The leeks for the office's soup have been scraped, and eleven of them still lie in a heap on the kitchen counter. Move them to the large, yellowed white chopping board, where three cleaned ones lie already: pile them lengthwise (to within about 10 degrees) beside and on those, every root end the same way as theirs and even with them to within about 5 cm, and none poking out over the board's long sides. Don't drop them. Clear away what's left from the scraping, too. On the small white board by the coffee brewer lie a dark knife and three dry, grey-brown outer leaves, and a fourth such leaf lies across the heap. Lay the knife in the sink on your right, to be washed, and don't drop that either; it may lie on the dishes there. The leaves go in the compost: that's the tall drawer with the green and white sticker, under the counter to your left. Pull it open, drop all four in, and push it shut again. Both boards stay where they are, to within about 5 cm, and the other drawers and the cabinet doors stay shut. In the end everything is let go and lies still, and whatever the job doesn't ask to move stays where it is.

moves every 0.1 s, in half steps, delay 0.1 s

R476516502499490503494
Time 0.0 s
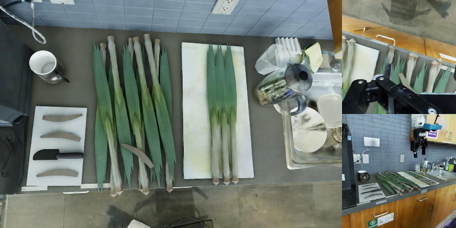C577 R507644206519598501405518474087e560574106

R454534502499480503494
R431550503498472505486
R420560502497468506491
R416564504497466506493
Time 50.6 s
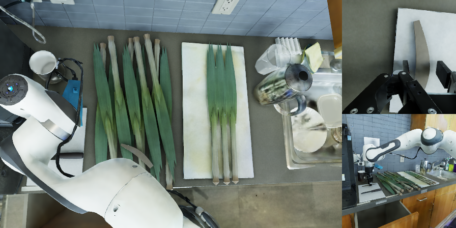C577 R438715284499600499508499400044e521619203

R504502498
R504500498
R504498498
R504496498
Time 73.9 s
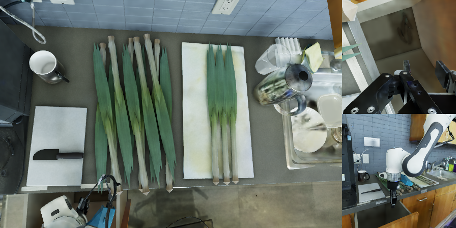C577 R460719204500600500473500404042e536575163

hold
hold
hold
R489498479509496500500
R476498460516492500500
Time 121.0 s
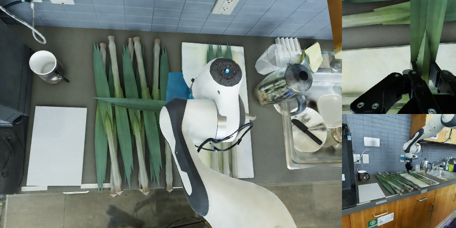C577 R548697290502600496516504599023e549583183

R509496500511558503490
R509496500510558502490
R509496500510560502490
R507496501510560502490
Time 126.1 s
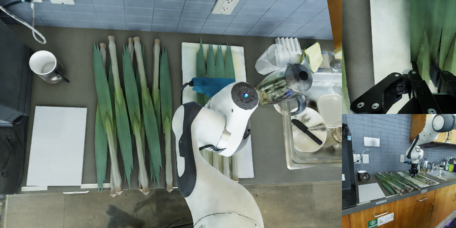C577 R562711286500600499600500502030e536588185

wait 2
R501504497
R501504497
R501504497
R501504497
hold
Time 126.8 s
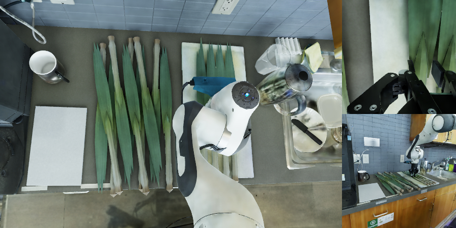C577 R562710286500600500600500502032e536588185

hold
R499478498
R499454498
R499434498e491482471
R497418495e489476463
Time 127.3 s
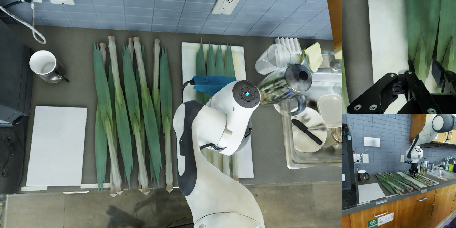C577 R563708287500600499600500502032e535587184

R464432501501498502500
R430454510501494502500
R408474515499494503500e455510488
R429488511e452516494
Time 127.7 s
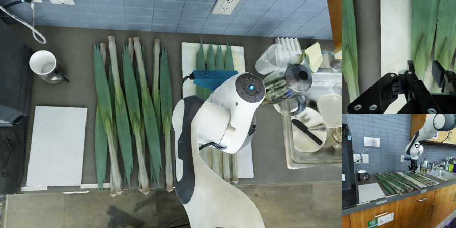C577 R557700289499600500600501505032e532586181

R432490516499498498500
R433494523498496496500
R425492529498496496500
R444492523e447534508
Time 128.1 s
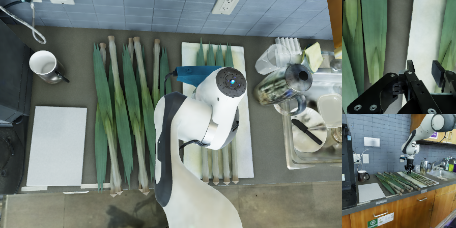C577 R545699291499600500600501509032e526589181

R436494525499500498500e443538508
R431496528498498496500
R420496534500494496500
R442498527500496496500
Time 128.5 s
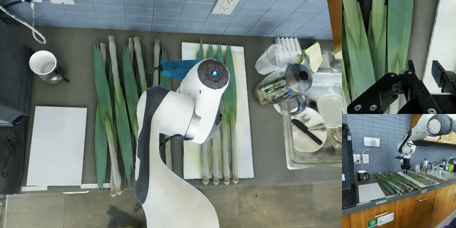C577 R534698295498600500599502512032e521593182

R439500526500498496509e450546509
R433502527498498496509e449550511
R427502530498498496506
R442502527
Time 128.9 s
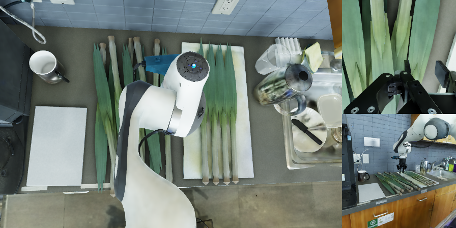C577 R524698298498600500599502515041e515598183

R450504525500498496500
R459504522e462546509
R460502519e462546509
R467502518500502496500
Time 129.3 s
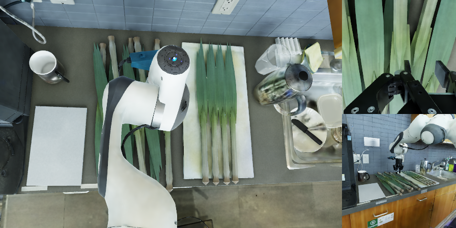C577 R516699301498600500599502517041e511603184

R472502515
R477502512
R481500510500500496500e474536503
R482496509e474536503
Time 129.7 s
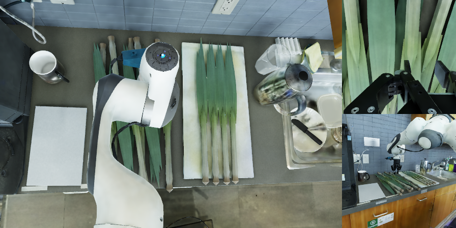C577 R512701302499600499598501519041e508607185

R483496511
R483498511
R489498508
R496496505e487518500
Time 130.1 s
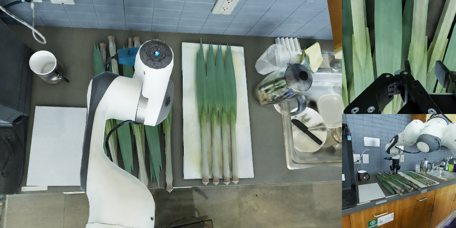C577 R509701303500600500598501519041e505610185

R499494503e488514499
R501492502
R501492502
R500494500
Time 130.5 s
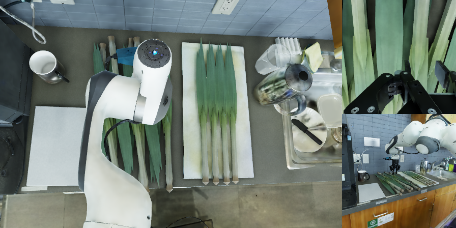C577 R509701304500600500598500519041e504612186

R500494500
hold
hold
hold
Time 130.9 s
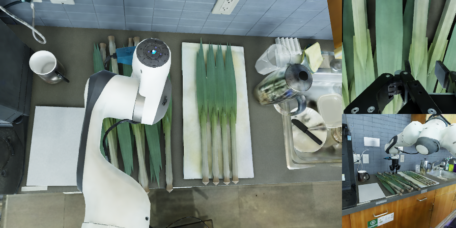C577 R509700304500600500598500519041e504612185

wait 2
R498514501501500502500
R498526501
R500534500500498500500
R500536500
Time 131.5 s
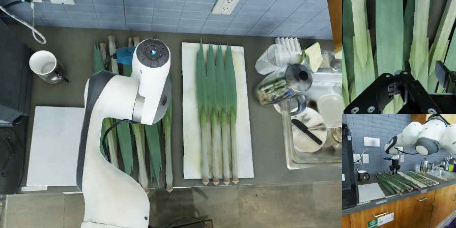C577 R509702303500600499598500518041e503614186

R500532500e488524502
R497528504e487524500
R500524504
R504522503
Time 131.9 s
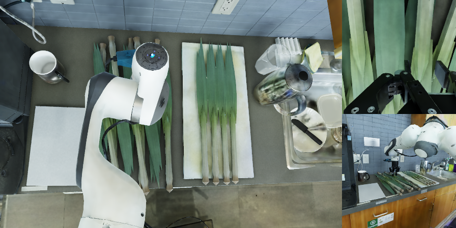C577 R508707303500600499598500518041e502616186

R504520503
R504514503
R504508503e490514498
R504502503e492512498
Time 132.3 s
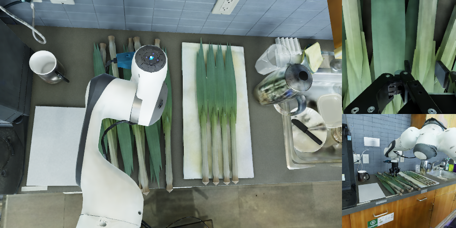C577 R508709303500600499598500518041e501619186

R504500503
R504502500
R504502500
R504500500
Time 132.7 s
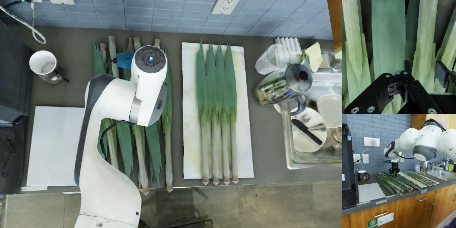C577 R508710304501600499598499519041e500620186

hold
hold
hold
hold
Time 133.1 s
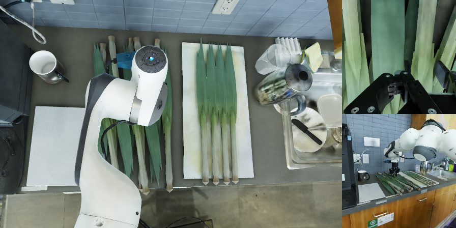C577 R509709304501600500598499520041e500620186

hold
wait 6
R499500498499498503460
R499500498499498503460
R499500498501500502463
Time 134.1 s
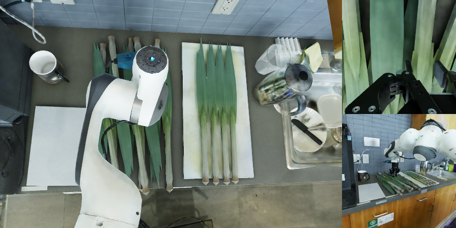C577 R509710304500600500598500520027e500620186

R499498498500500500473
R500498500500500500477
R500498500500500500477
R500498500500500500477
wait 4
R500470500
R500442500
R503424496500490500490
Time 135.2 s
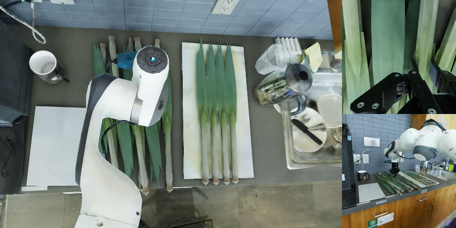C577 R509708304500600500598500520023e500619186

R502414492500482500490
R502434487498468501490
R503458485497458499490
R507478480497450499490
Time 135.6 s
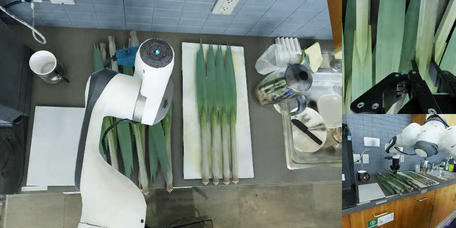C577 R510698304499600500595501533023e502614184

R511490478498448496490
R513496477499446498490
R513494477499446498490
R514492479502446499490
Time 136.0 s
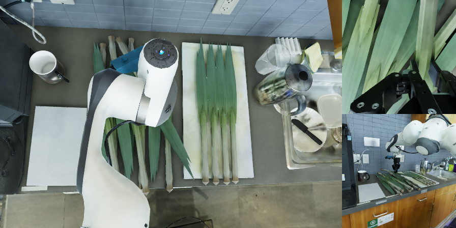C577 R512697301500600499582501557023e503611183

R515490481502446499490
R516490483503444501490
R516492483503444501490
R517492484503444501490
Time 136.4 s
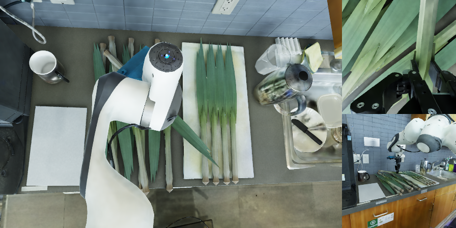C577 R516697298500600498563501578023e503608182

R517492484503446501490
R518492483503446501490
R519492485504446500490
R521492484504446500490
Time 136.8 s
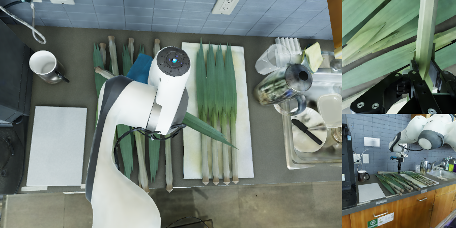C577 R519696295500600498539502592023e505605180

R521492484504446500490e528454485
R523492483503444501490e533454485
R523492483503444501490
R525490487504446503490
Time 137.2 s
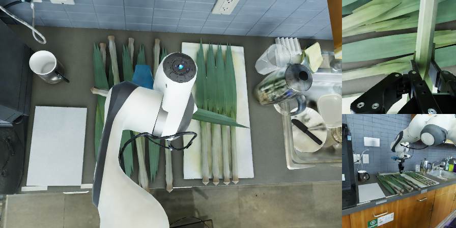C577 R523696292501600498511502599023e507601178

R528490489504446503490
R528490489504446503490
R529492491504446503490
R530492493504446503490
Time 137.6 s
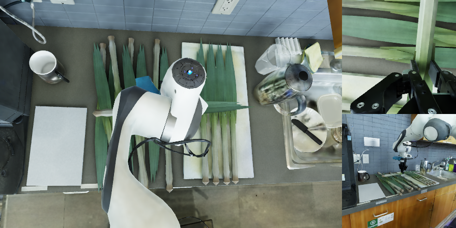C577 R528696289501600498483502599023e511596177

R533492494503446501490
R534492495504446500490
R535492497504446500490e546464496
R536492499505446502490e548464497
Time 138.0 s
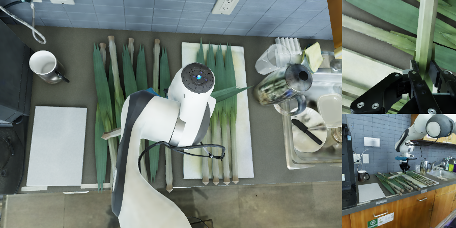C577 R532696287501600498456502590023e514593176

R536492499504446503490
R537492501504446503490
R537492501504448503490
R536492503505448502490
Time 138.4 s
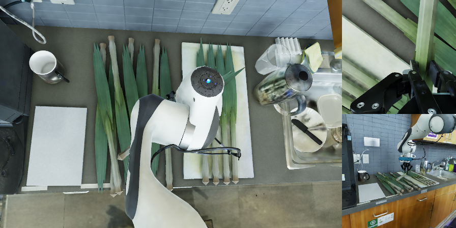C577 R537697286500600498433502574023e519589176

R536494503504446500490
R537494505504446500490
R537496505504446500490
R539496509504448500490
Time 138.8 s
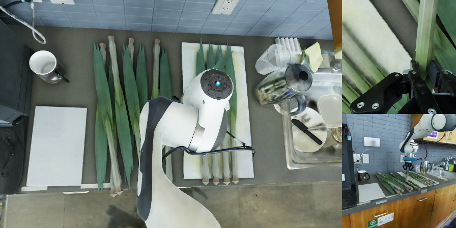C577 R542697285500600498414501552023e523587176

R539496509504448500490
R540496510506448499490e543482504
R539496513506448499490e543484504
R536498512504448500490
